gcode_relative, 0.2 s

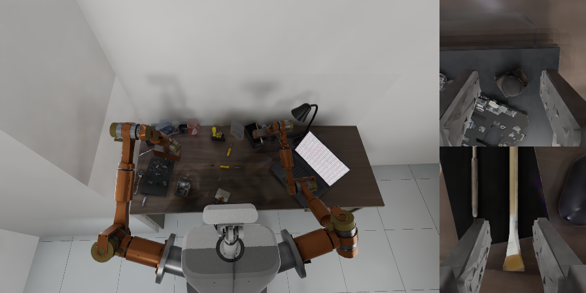R 680 -262 125, 37 6 -93, 17 -98 1, 22. L 556 339 76, 6 15 -99, -23 -96 -16, 31. Camera -98 27 1446, 47 -1 -88, -4 -100 -1

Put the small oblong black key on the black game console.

T1 G91 G1 X0.0 Y0.0 Z0.0 A0.0 B0.0 C0.0 S22.1
T2 G91 G1 X13.0 Y-99.3 Z-15.9 A-2.3 B0.0 C-0.6 S31.0
